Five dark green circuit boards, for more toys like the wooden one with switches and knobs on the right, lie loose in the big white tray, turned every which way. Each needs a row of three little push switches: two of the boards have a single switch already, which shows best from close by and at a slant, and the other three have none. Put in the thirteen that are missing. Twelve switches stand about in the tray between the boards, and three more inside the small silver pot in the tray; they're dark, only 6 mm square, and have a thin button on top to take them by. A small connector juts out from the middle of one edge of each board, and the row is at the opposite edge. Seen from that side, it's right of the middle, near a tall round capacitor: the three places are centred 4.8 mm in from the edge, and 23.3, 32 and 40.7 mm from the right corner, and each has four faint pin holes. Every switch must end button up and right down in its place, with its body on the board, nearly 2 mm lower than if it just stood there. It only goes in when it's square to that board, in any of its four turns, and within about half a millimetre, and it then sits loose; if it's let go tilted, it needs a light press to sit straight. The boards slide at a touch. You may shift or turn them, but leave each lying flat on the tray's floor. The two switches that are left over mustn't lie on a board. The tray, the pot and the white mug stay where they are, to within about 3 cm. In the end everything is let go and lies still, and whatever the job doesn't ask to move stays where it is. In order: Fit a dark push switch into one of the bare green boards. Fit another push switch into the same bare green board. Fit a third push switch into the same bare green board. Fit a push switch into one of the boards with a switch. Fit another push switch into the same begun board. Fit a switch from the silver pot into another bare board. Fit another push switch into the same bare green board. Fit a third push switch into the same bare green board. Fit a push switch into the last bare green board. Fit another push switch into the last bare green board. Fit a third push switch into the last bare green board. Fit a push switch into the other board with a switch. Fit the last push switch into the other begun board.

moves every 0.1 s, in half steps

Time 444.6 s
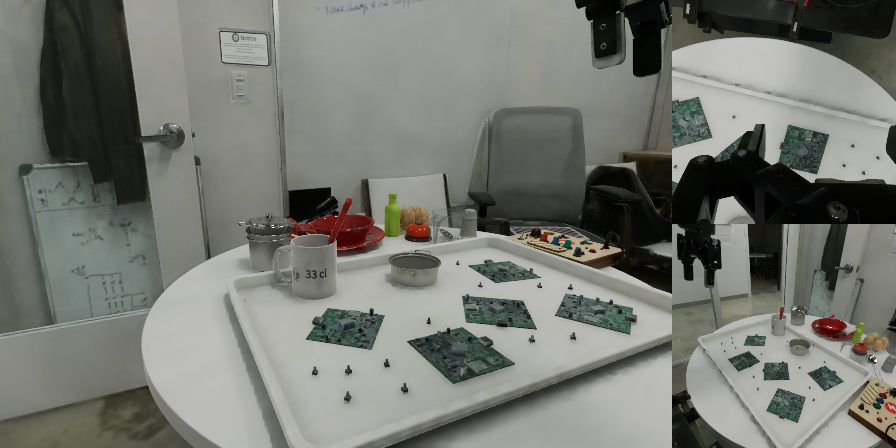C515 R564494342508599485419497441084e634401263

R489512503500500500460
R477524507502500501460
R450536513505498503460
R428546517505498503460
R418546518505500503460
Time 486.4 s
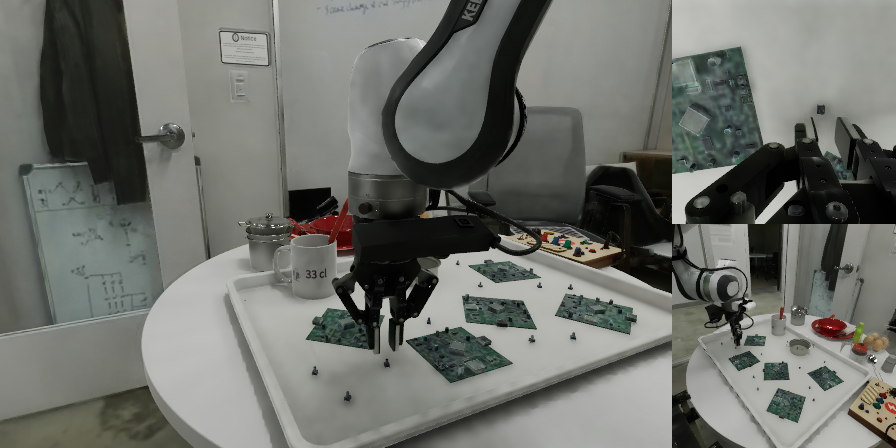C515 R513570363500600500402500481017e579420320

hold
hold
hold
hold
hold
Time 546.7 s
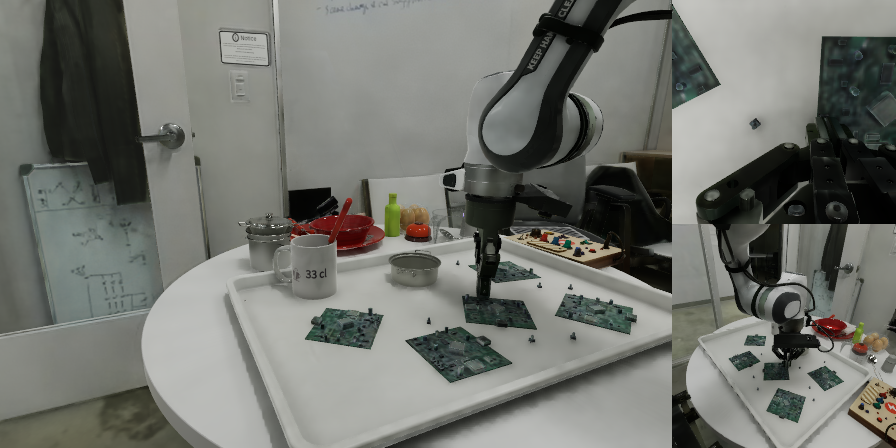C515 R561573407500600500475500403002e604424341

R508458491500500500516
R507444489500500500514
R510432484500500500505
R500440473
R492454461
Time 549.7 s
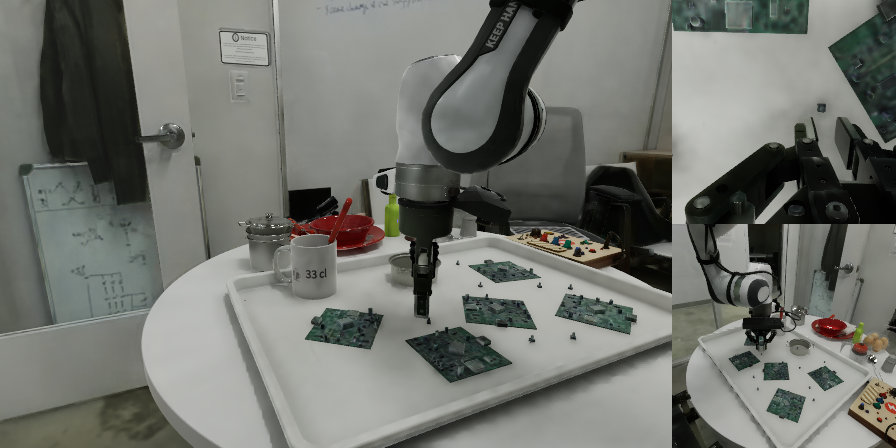C515 R530571387500600500477500403017e591423334

hold
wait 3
R502506499
R502510501
R504516499
R505518496
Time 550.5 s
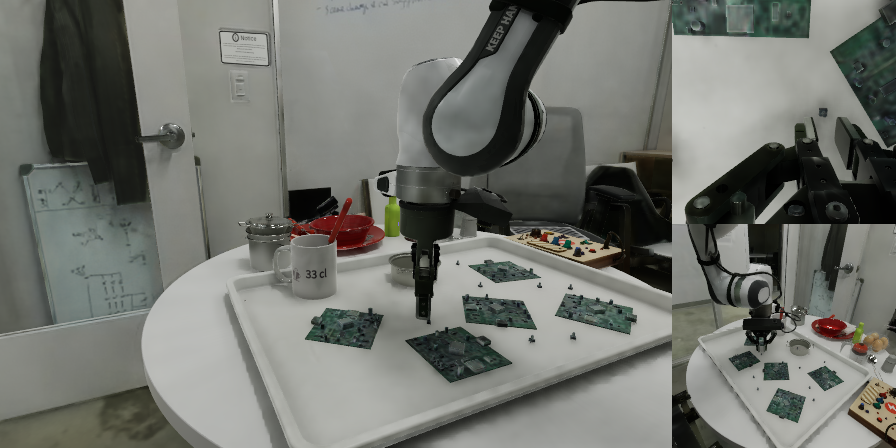C515 R531572387501600500477500403017e591423334

R503514497
R499510498
R498504501
R496502501
hold
hold
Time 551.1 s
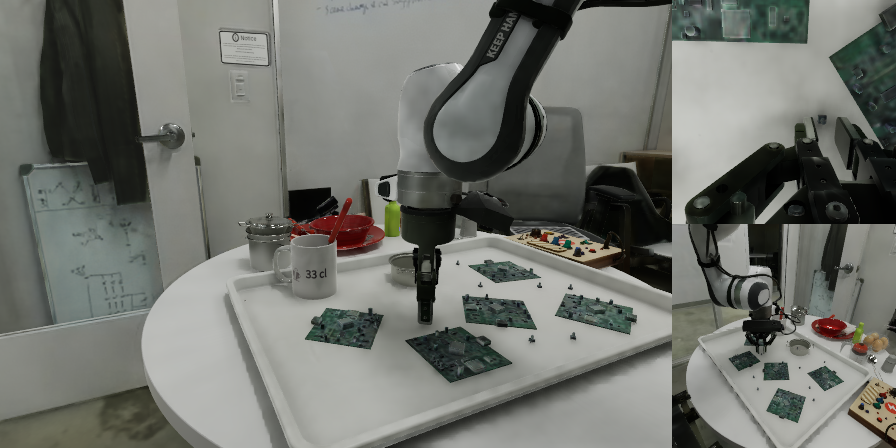C515 R532573387501600500477500403017e590424335

hold
hold
hold
hold
R501500498500500500483
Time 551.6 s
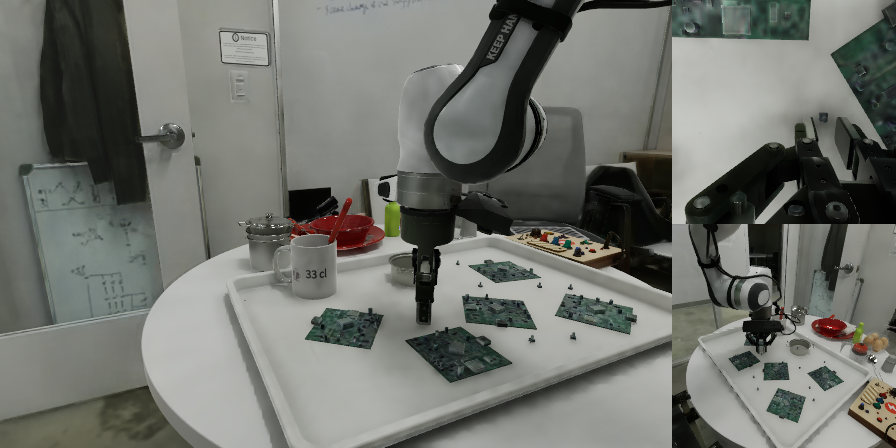C515 R531573387500600500477500403016e590424335

R501500498500500500483
R501500498500500500486
R502500499
R502500499
hold
R503478497
R503456497
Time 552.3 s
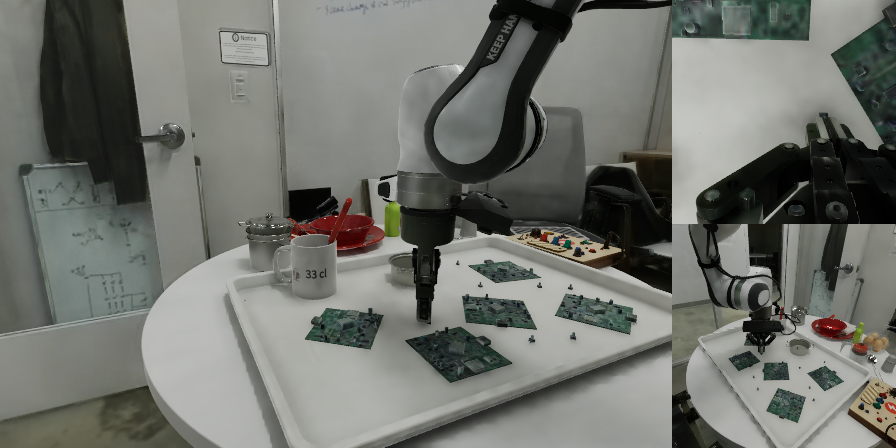C515 R531573387500600500477500403001e591424335

R505442494
R508430491
R521440494
R533454498
R557468514493502498499
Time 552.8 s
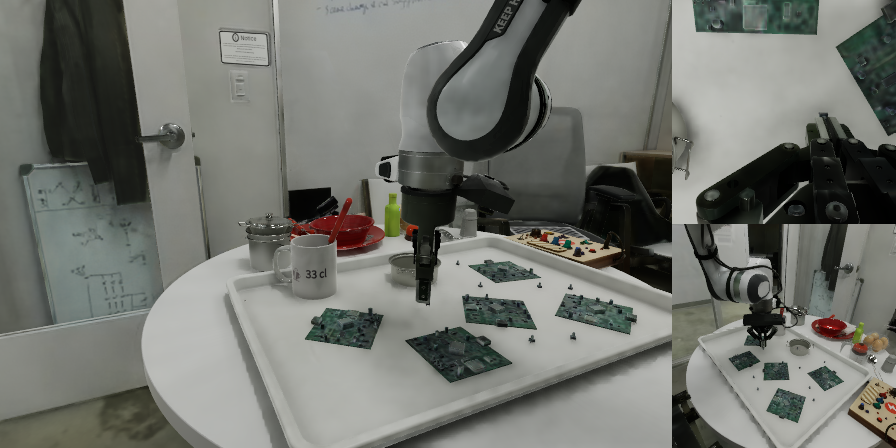C515 R532566390500600503476503403001e593420332

R573478528493500498499
R571480529493498498499
R575482534494498500499
R576484538494498500499
R574484536494498500499
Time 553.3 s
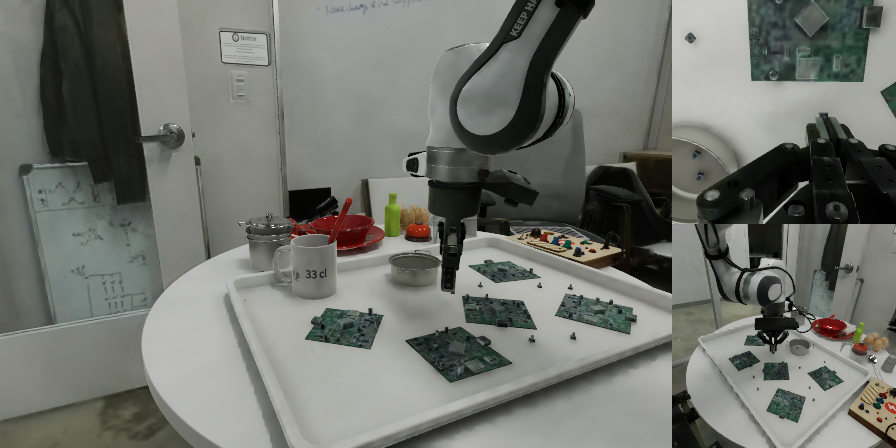C515 R544566398500600503475503403001e598419334

R574488538494498500499
R569490536494496500499
R560492532494496500499
R542492521494496500499
R530494518494496500499
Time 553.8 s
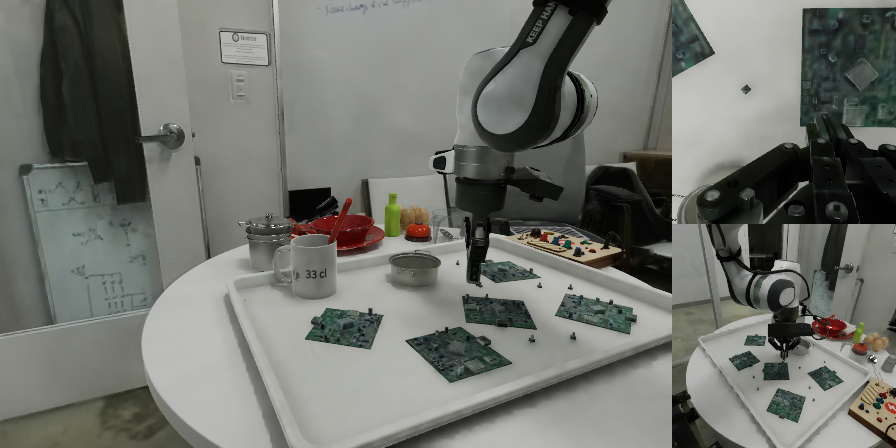C515 R556566405500600503474503403001e603420336

R524494516494496500499
R516494512494496500499
R511504507494496500499
R505510503492496500499
R500516500492496500499
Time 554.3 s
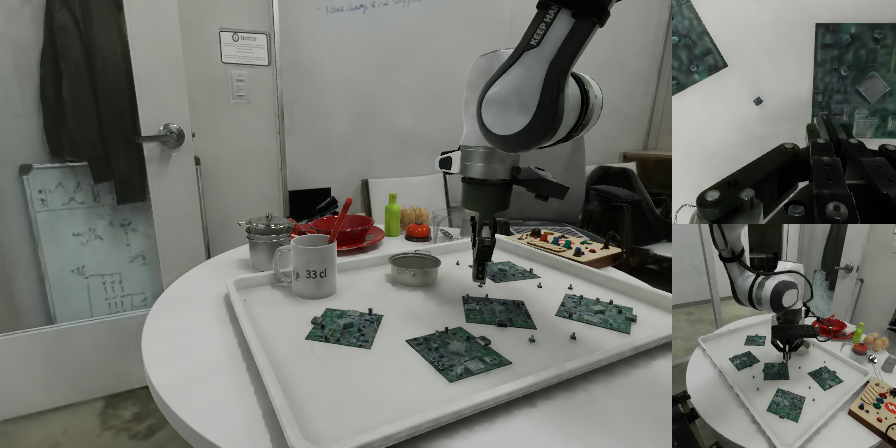C515 R559567407501600503475503403001e604420337

R499520502494498502499
R499520502494498502499
R497520505
R496516507
R495510510
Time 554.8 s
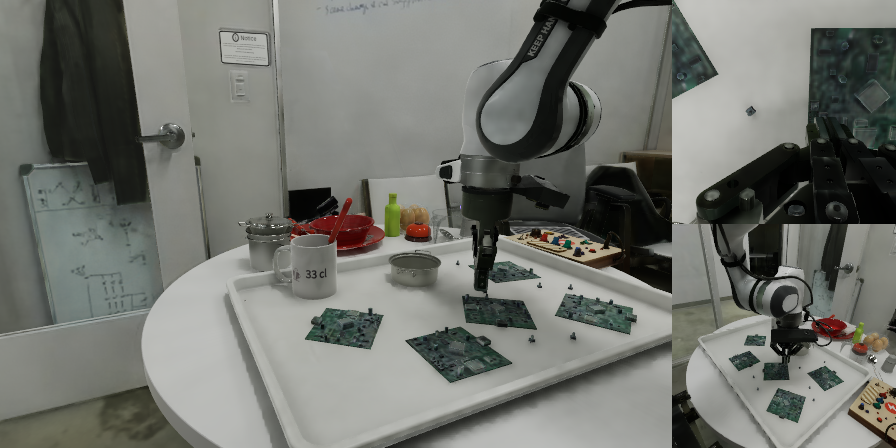C515 R559570406501600501474501403001e603422339

R495504510
R495502510
R495500510
R496500507
R497502505
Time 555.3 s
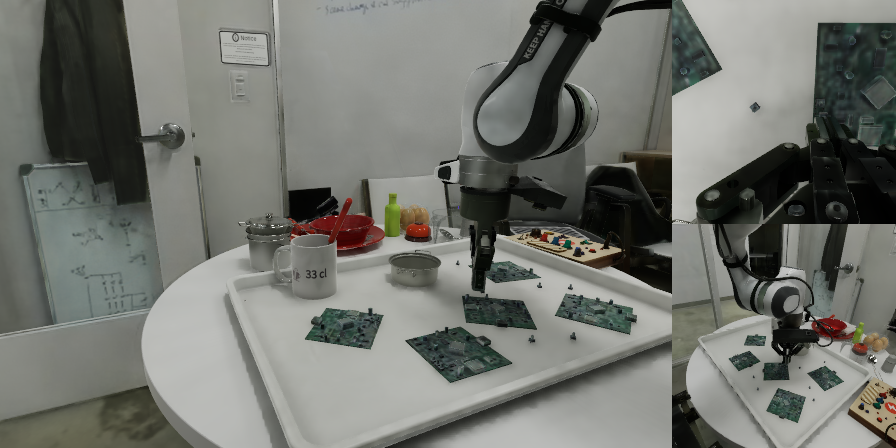C515 R559570407500600501475501403001e603422339

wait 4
R501498498
R501496496
R501496496
R501496496
R501496496
R499498496
R499500498
hold
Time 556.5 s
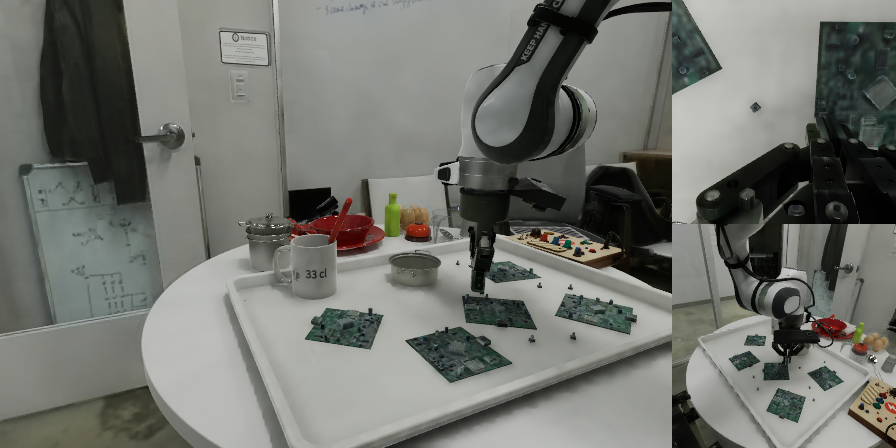C515 R559571407500600500476500403001e603423340

R500502500
R500504500
R500504500
R500506500
R500508500
R500510500
R500510500
R501512502
R501512502
R499510502
R499508504
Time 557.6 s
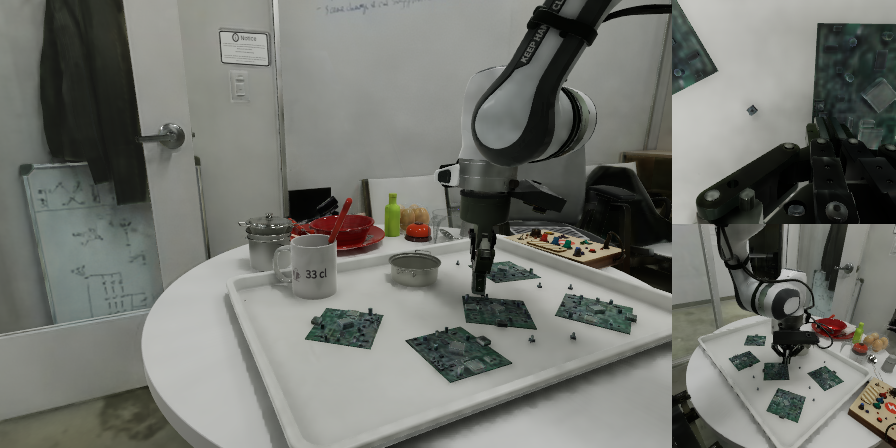C515 R559572407500600499476499403001e603423340

R499508504
R499506504
R499506504
R499506504
R499506504
R499504504
R499502504
R499500504
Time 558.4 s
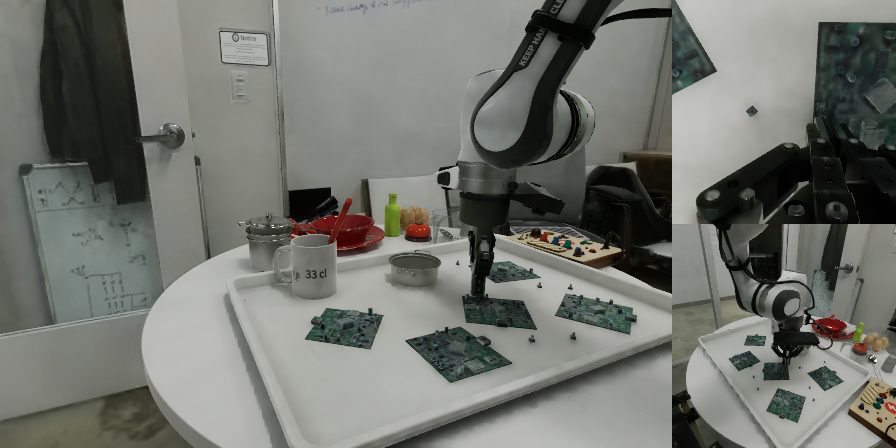C515 R559573407500600499476499403001e603424341

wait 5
R502500499
hold
hold
hold
hold
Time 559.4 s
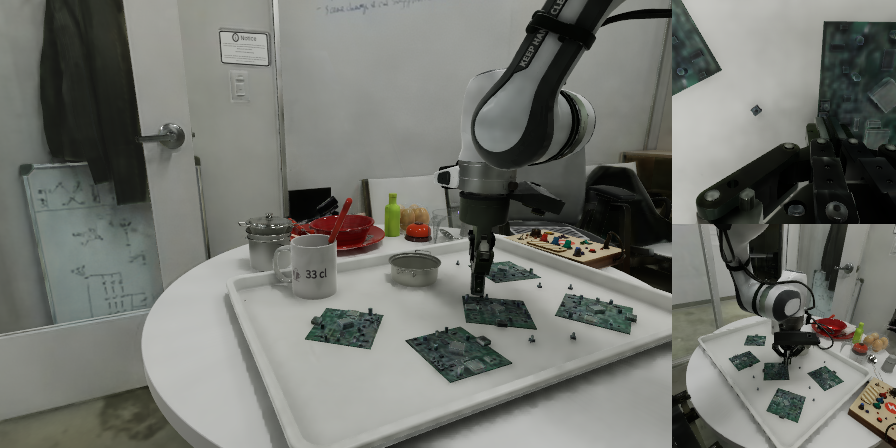C515 R559573408500600500476500403001e603424341

hold
hold
R499500496
hold
hold
hold
hold
hold
hold
hold
R502500499
R502500501
hold
hold
hold
hold
R498498501
R498496501
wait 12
